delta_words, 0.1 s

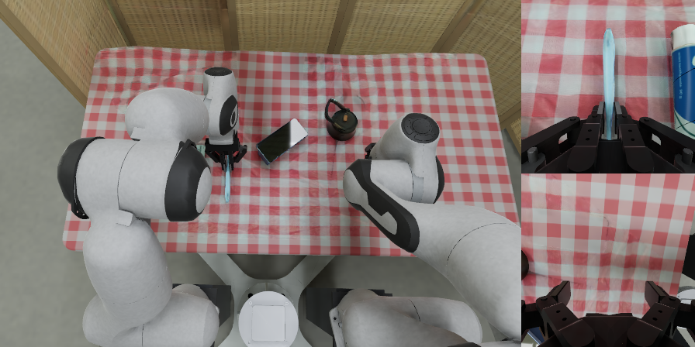R 294 928 277, 0 100 0, 5 0 -100, 85. L -102 1065 362, 1 89 -46, -100 1 0, 10. Camera 1092, 0 95 30, 100 0 0

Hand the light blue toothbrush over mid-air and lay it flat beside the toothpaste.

R right 0 tipaway 0 L left 1 down 4 away 6 tipaway 1 cw 1 tipleft 1 close 10
